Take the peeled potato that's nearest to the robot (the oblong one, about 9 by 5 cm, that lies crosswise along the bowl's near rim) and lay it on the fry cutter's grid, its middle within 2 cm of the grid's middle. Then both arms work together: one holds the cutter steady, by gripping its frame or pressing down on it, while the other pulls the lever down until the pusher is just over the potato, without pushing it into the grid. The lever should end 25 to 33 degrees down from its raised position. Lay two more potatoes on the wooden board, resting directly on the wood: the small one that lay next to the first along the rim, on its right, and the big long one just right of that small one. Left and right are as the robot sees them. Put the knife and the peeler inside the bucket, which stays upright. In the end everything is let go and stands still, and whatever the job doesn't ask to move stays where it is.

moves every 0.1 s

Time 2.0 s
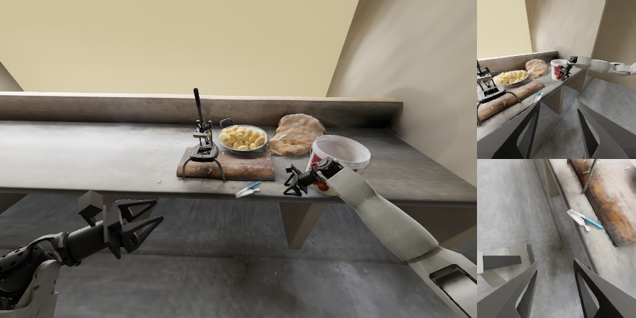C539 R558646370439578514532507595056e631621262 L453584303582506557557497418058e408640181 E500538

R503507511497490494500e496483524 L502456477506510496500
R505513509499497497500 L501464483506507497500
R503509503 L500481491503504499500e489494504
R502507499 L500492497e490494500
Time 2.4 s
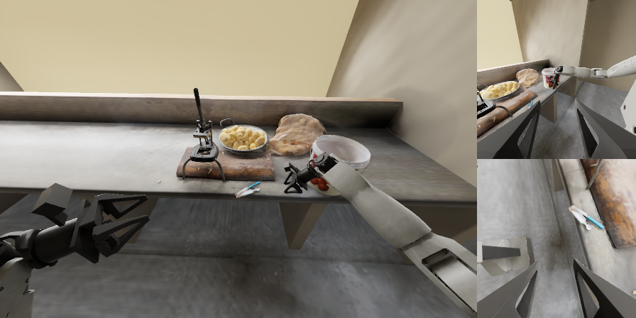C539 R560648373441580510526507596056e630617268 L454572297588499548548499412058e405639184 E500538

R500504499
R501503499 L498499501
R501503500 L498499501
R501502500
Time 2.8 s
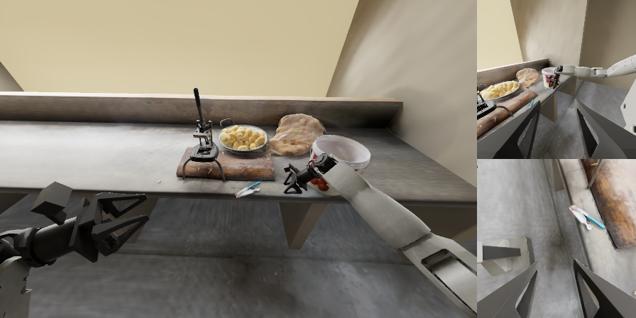C539 R560648373441580510526507596056e630617268 L453572297588500548548500412058e404638185 E500538

R501502500
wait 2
B505502500
B509503500
B514505500
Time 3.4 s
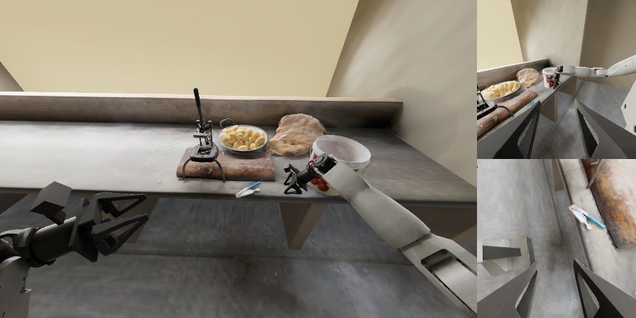C539 R560649374441580510527507596056e630617268 L453572298587500549549500413058e403638185 E500538

B517506500
B519507500
B519507500
B519507500
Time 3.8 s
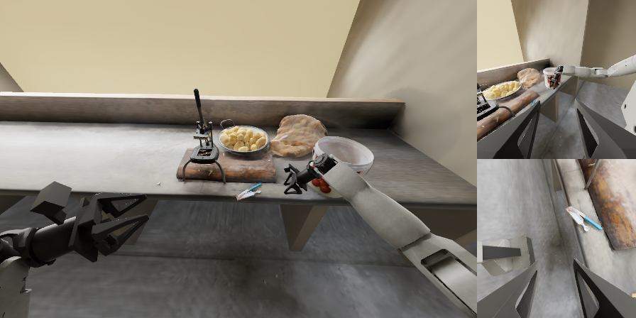C537 R558644380441580508524507597056e631612276 L454567301586500551551500414058e407633187 E500538

B519507500
B519508500
B519508500
B519508500
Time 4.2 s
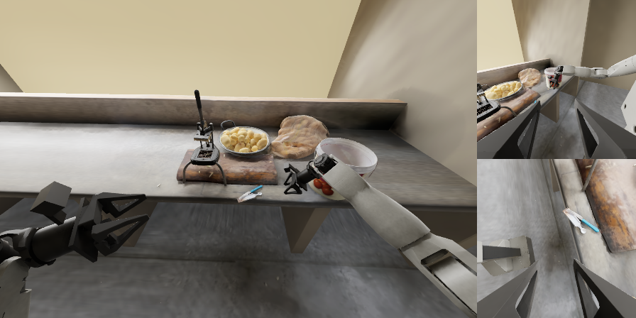C538 R559645375441580510526507596056e630613270 L453568298587500549549500413058e404634185 E500538

B519507500
B519507500
B519507500
B519507500
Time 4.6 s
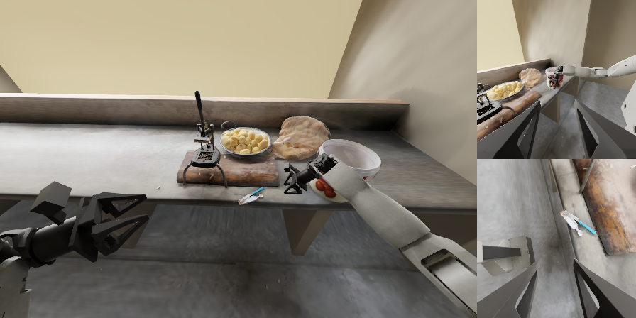C538 R555643377441580509525507597056e627612273 L450567299586500550550500414058e403633186 E500538

B519507500
B519507500
B519507500
B519507500
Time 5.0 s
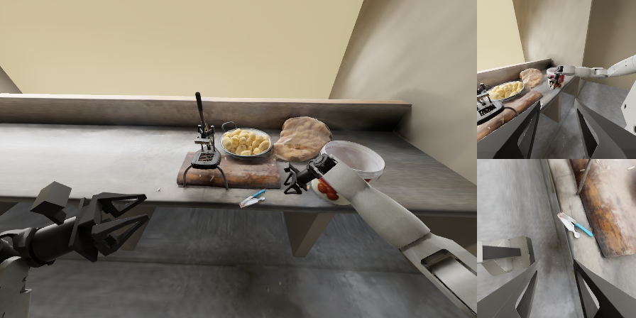C538 R556648378441580509526507596056e627616273 L451572301587500549549500413058e402638188 E500538

B519507500
B519508500
B519508500
B519508500
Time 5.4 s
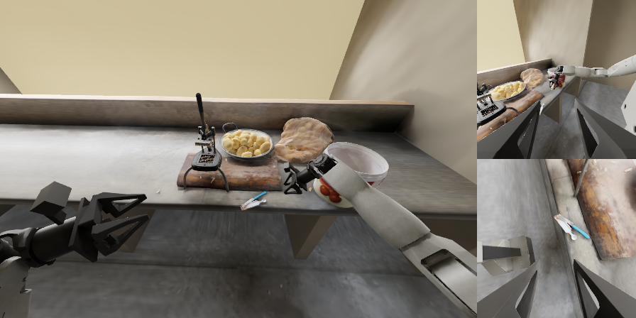C538 R557647379441580509526507596056e628615274 L451570302587500549549500413058e402636189 E500538

B520507500
B520507500
B519507500
B519507500
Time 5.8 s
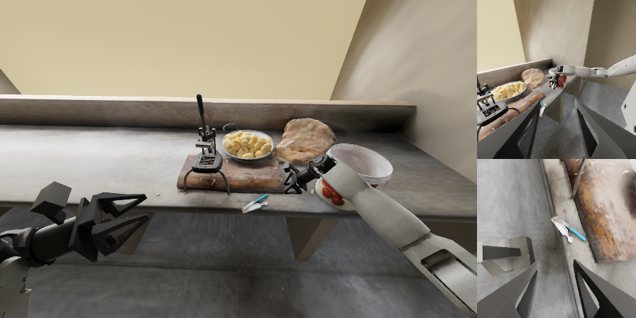C538 R558646380441580509525507596056e630614275 L453569302587500550550500413058e404635189 E500538

B519507500
B519507500
B519507500
B519507500
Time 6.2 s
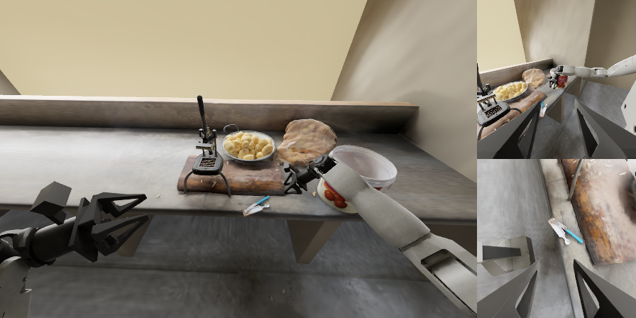C539 R558646375441580509526507596056e630615270 L453570298587500549549500413058e404636185 E500538

B519507500
B519507500
B519508500
B519508500
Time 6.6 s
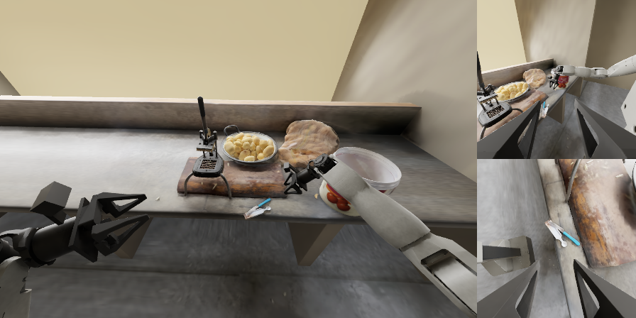C539 R559647377441580509525507596056e631616272 L454571299587500550550500413058e405637186 E500538

B519508500
B519507500
B519507500
B519507500
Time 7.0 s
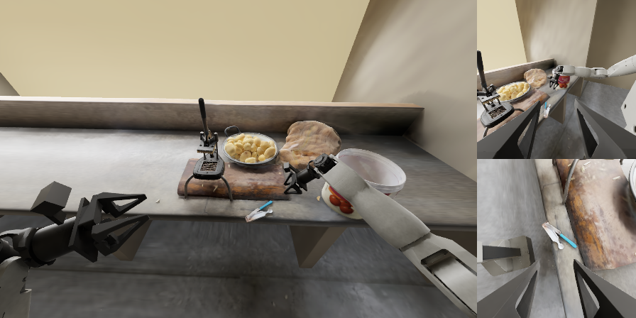C538 R560649373441580509525507597056e632617268 L455572294586500550550500414058e408638181 E500538

B519507500
B519507500
B519507500
B519507500
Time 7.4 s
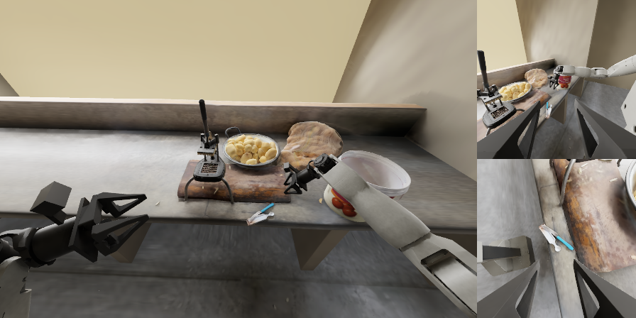C538 R561644375441580509525507597056e633613271 L456568297586500550550500414058e408634184 E500538

B519507500
B519508500
B519508500
B519508500
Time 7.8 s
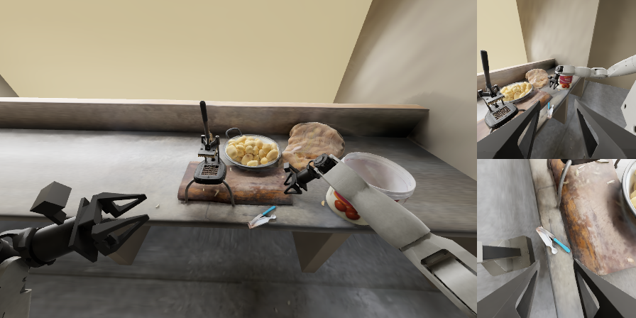C538 R557648378441580509526507596056e628616273 L451571301587500549549500413058e402637188 E500538

B519507500
B519507500
B519507500
B519507500
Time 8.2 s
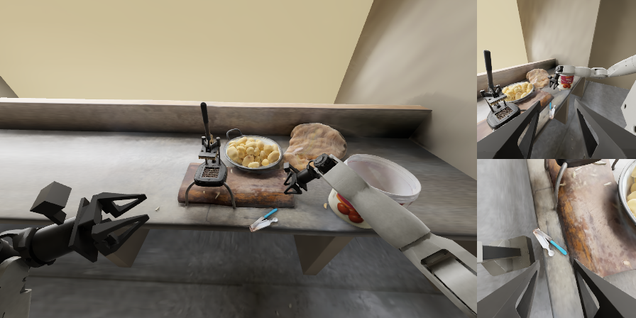C538 R560642379441580509524507597056e633610275 L456565300586500551551500414058e409631187 E500538

B519507500
B519507500
B519507500
B519507500
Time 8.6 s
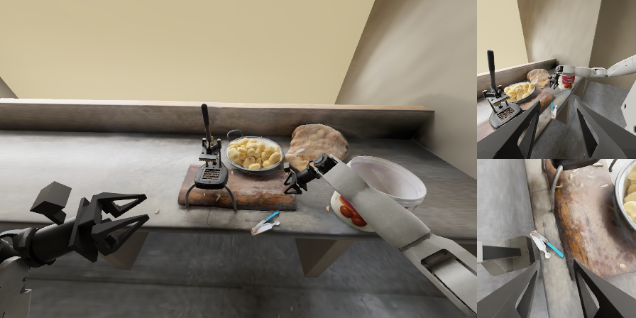C538 R557645376441580509525507596056e629614271 L452569298587500550550500413058e403635185 E500538

B519507500
B519507500
B519508500
B519508500
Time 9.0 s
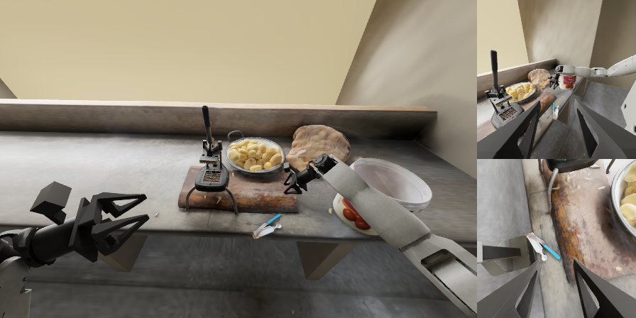C538 R559646376441580509525507597056e631615272 L454570298587500550550500413058e406636185 E500538

B519508500
B520507500
B520507500
B519507500
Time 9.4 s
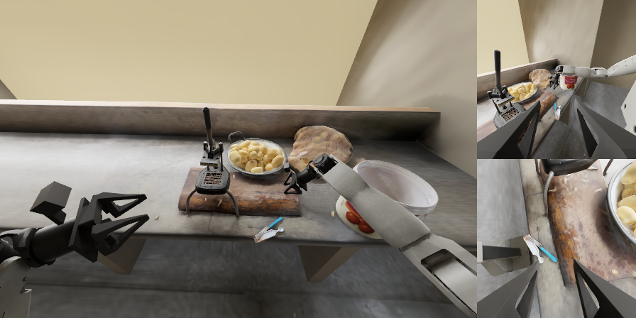C538 R559646375441580509525507596056e631614271 L454569298587500550550500413058e406635184 E500538

B519507500
B519507500
B519507500
B519507500
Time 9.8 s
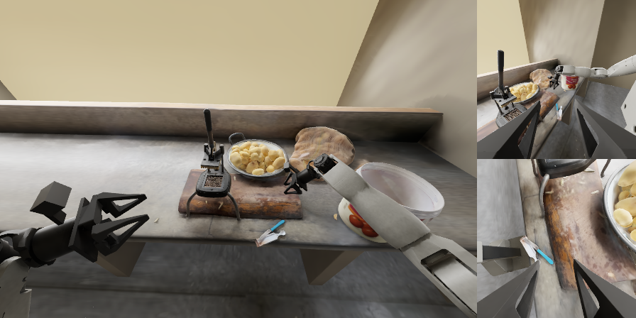C539 R556646373441580510526507596056e627614268 L450570296587500549549500413058e401636183 E500538

B519507500
B519507500
B519508500
B519508500
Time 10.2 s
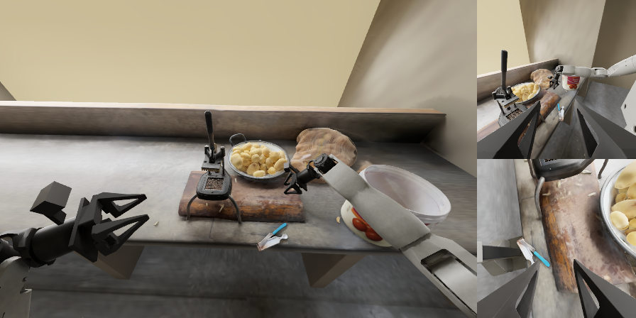C538 R557644375441580509525507596056e629612271 L452567298587500550550500413058e404633185 E500538

B519508500
B519507500
B519507500
B519507500
